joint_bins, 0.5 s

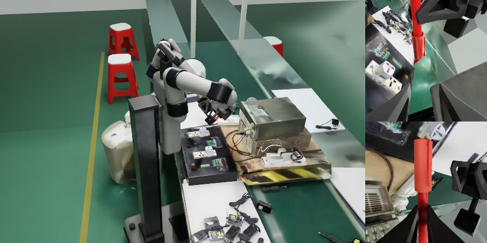R joints -95 65 -109 -129 -65 -17 -7, 322 -35 271, 24 59 -77, -40 78 47, 10. L joints -65 61 -97 -103 79 10 -71, 284 47 238, -38 -92 -10, -56 14 82, 32. Torso joints 705. Base. Camera -471 -1369 1277, 32 76 -56, 92 -39 0

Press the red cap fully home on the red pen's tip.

120 152 112 124 131 112 123 0 127 156 140 131 115 132 100 95 128 128 128 128
